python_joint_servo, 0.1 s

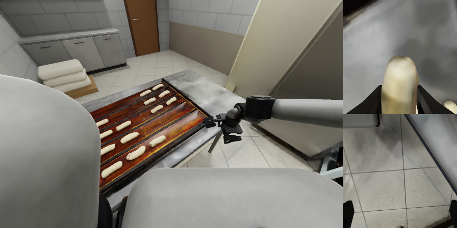R joints -55 74 -73 -140 -7 57 -57, 361 -192 123, 3 -2 -100, 100 -1 3, 89. L joints -63 131 -105 -124 -22 -1 -36, 95 451 109, -1 11 -99, -99 -16 -1, 31. Torso joints 680. Base. Camera 64 59 568, 69 0 -72, 0 -100 0
right.servo_j([-0.952, 1.290, -1.282, -2.451, -0.122, 0.997, -1.003])
right.gripper.move(0.089)
left.servo_j([-1.105, 2.295, -1.828, -2.173, -0.386, -0.018, -0.630])
left.gripper.move(0.031)
torso.move(0.680)
base.move(0.000, 0.000, 0.000)

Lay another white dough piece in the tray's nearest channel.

left.servo_j([-1.111, 2.288, -1.824, -2.213, -0.360, 0.039, -0.659])
left.gripper.move(0.030)
